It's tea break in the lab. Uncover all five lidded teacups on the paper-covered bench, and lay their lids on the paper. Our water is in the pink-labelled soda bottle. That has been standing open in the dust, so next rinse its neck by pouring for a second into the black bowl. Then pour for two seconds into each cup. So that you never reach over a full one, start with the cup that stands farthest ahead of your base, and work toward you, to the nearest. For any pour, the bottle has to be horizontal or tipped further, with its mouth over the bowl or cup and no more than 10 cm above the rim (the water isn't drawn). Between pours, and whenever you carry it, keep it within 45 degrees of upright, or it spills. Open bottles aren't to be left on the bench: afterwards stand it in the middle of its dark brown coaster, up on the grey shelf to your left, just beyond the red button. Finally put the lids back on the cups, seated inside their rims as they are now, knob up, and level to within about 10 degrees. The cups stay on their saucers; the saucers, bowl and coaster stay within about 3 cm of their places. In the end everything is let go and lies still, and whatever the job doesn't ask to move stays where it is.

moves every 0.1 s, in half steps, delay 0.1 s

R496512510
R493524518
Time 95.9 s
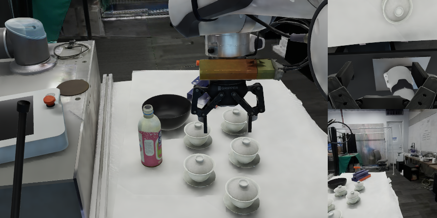C533 R528619404502596473600495492085e549523309

R486546537504496501500
R479564552507494501500
R479568555508492500500
R478572559511488500500
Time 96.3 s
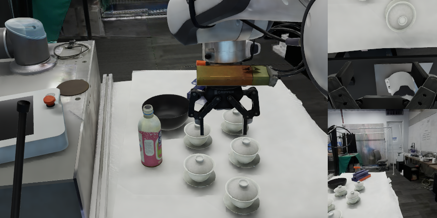C533 R526625409502597476600497493085e549523313

R480574562516484501500
R479574564518480501500
R485556547513484501500
R485556547514484500500
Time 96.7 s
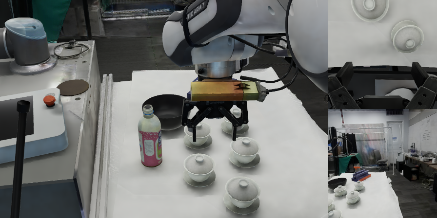C533 R523636418501599483600499499085e548523321

R482558552516482501500
R479566558518480501500
R483554545514484500500
R483558542513486501500
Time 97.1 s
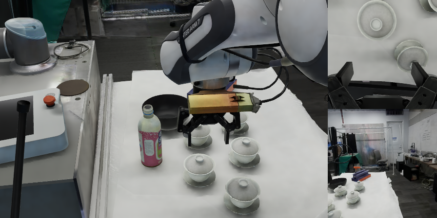C533 R520644425501600491600500505085e548524328

R485554541511486500500
R486552540511488500500
R487548535508488500500
R487542530507490501500
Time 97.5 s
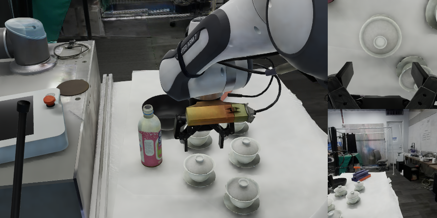C533 R519652431500600497599500510085e548526334

R490526521506492500500
R494522517504494499500
R494518514503494497500
R496518513
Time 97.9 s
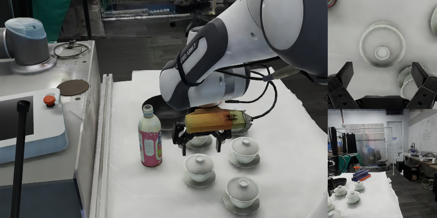C533 R518657433499600499599501512085e547527338

R494518511
R494520514
R494520514
R494516514
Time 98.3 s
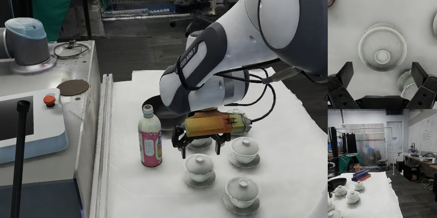C533 R517660434500600499599500514085e547528340

R496510513
R496504513
R496500513
R496498513
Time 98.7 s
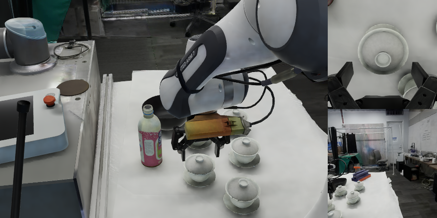C533 R517662434500600499599501514085e547529342

R496498513
R497500511
R497500508
R500502506
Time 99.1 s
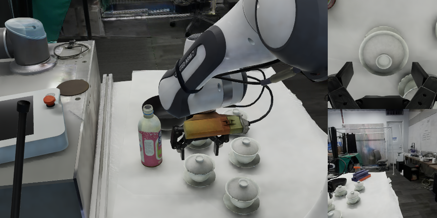C533 R517662435500600500599500515085e547529342

hold
hold
hold
hold
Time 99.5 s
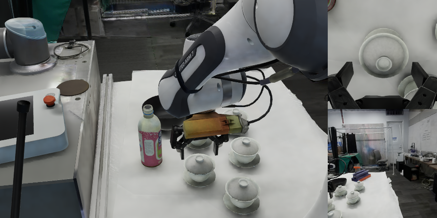C533 R517662436500600500599500514085e547529343

hold
hold
R501498499500500500460
R501498499500500500460
R501498499500500500460
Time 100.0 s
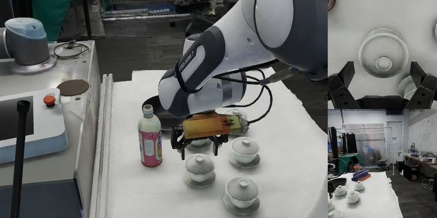C533 R517662436500600500599500514078e547529343

R501498499500500500460
R501498499500500500460
R501498499500500500460
R501498499500500500460
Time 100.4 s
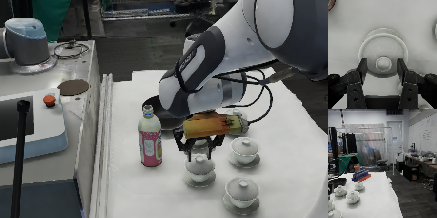C533 R517662436500600500599500514043e547529343

R501498499500500500462
R501498499500500500470
R501498499500500500475
R501498499500500500475
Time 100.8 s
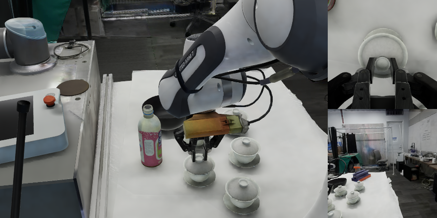C533 R517662436500600500599500514025e547529343

R501486499500500500475
R501474499
R497458492
R494446483499502501490
R481446456499506501490
R467452431497510503490
